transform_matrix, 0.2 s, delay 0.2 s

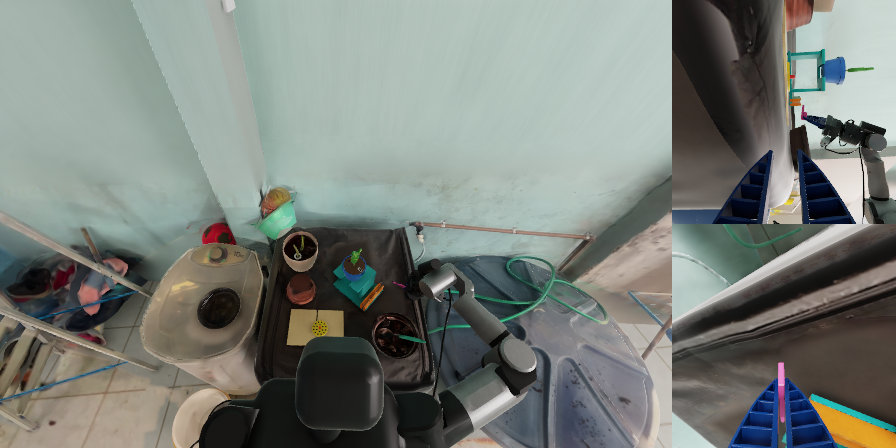R 493 -308 69, 39 11 -91, -85 42 -31, 5. L 102 131 3, 90 -44 -1, -1 -3 100, 21. Camera -51 -15 1063, 67 0 -75, 2 -100 1
right matrix: -0.353 -0.851 0.389 0.493 -0.899 0.423 0.110 -0.308 -0.258 -0.311 -0.915 0.069; gripper: 0.005
left matrix: 0.444 -0.008 0.896 0.102 0.896 -0.030 -0.444 0.131 0.031 1.000 -0.006 0.003; gripper: 0.021

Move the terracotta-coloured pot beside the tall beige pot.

right matrix: -0.487 -0.856 0.173 0.463 -0.845 0.512 0.153 -0.294 -0.220 -0.072 -0.973 0.050; gripper: 0.001
left matrix: 0.443 -0.007 0.896 0.102 0.896 -0.031 -0.443 0.131 0.031 0.999 -0.007 0.003; gripper: 0.020
